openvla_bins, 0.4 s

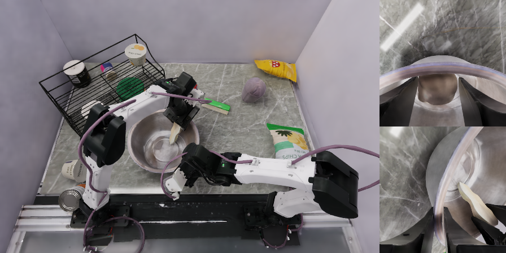R -23 135 803, -63 18 76, -53 -81 -24, 15. L -42 -14 901, 20 30 93, 76 56 -34, 60. Camera 861, 2 -51 -86

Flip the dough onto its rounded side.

128 128 128 128 128 128 20 128 128 128 128 129 127 150
